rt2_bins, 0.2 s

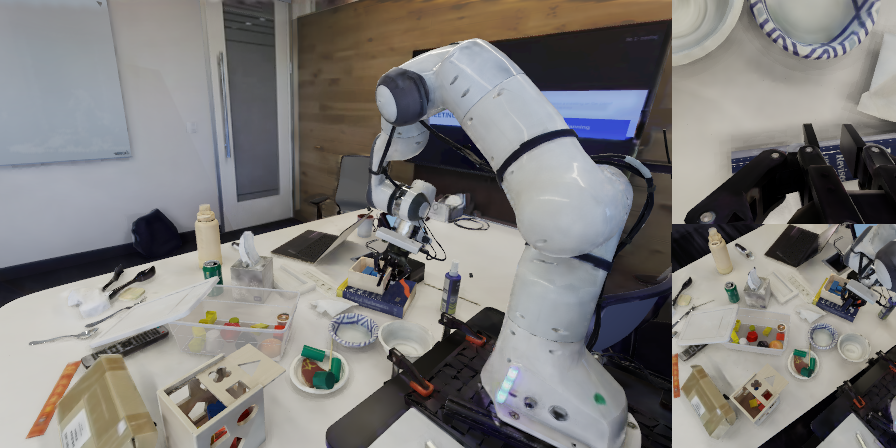R 481 -208 117, 8 38 -92, 94 27 20, 24. Camera -98 560 650, 68 -65 -33, -68 -73 3

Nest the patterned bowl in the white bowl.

0 121 133 123 127 115 153 184
